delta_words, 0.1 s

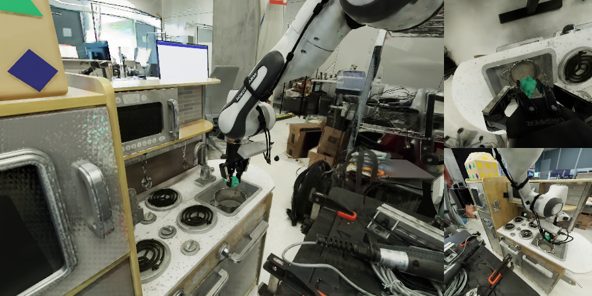R 63 419 716, 1 100 0, -74 1 -67, 42. Camera 552, 2 37 93, 100 -4 0

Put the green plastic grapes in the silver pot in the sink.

R down 5 near 2 tipaway 0 close 40
